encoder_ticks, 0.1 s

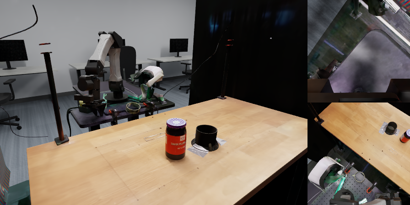R joints -48 88 45 -38 0 -1, 151 -167 -3, 10 -11 -99, -73 -68 0, 32. Camera 1139 -394 400, -82 47 -33, 50 86 0
1506,3054,2560,1617,2052,2042,32

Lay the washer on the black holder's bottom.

1507,3068,2556,1635,2052,2047,34
